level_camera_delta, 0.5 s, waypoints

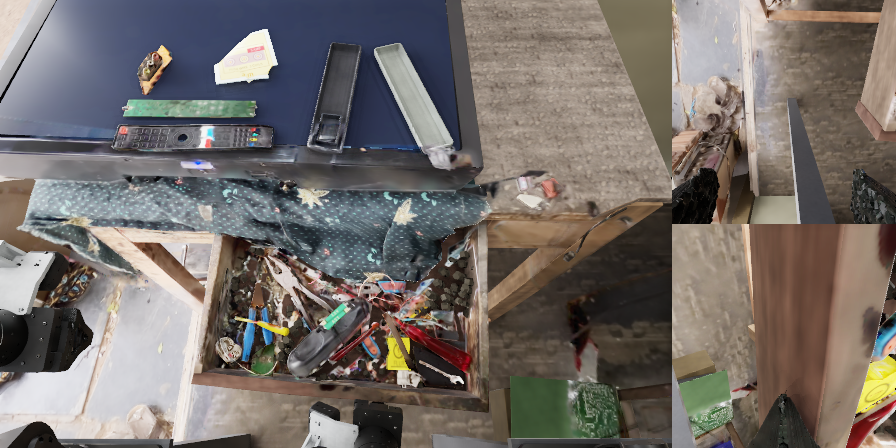R 56 683 20, 11 82 55, 6 -56 82, 0. L -352 509 94, 1 98 20, 100 0 -3, 65. Camera 550, -1 90 44, 100 1 0

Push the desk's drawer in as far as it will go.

R495483574498497504500 L500500500500500500501
